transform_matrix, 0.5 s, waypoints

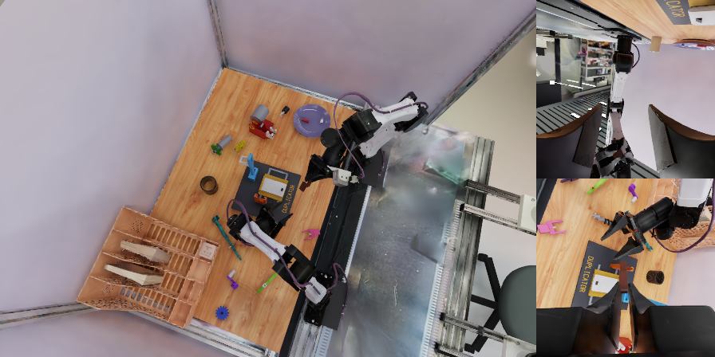R 186 -47 321, 16 81 -57, 77 26 58, 10. L 239 49 151, -50 -67 -55, 84 -52 -13, 54. Camera 214 303 1349, 10 -28 -95, -94 -34 0
right matrix: -0.619 0.770 0.156 0.186 0.528 0.261 0.808 -0.047 0.581 0.582 -0.568 0.321; gripper: 0.010
left matrix: 0.199 0.844 -0.498 0.239 0.527 -0.520 -0.672 0.049 -0.826 -0.128 -0.548 0.151; gripper: 0.054

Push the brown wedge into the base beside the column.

right matrix: -0.755 0.644 0.120 0.170 0.548 0.520 0.655 -0.032 0.360 0.561 -0.746 0.251; gripper: 0.000
left matrix: 0.188 0.844 -0.503 0.239 0.527 -0.519 -0.673 0.049 -0.829 -0.139 -0.542 0.151
